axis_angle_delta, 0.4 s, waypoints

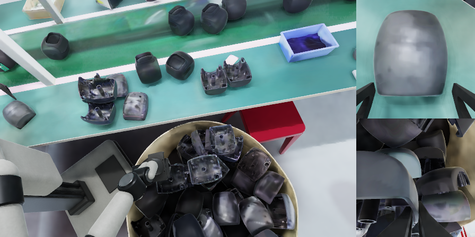R 399 -305 -39, 36 -7 -93, 50 86 12, 6. L -6 371 45, 16 -69 -71, -97 -24 1, 90. Camera 408 -480 752, 18 36 -92, 77 -63 -10

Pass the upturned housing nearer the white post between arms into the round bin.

right position: 0.2 0.3 -1.3; rotation: 0.71 -0.43 0.56 0.5; gripper: 0.0
left position: 0.3 0.0 -1.1; rotation: 0.13 -0.85 0.51 0.5; gripper: 9.0
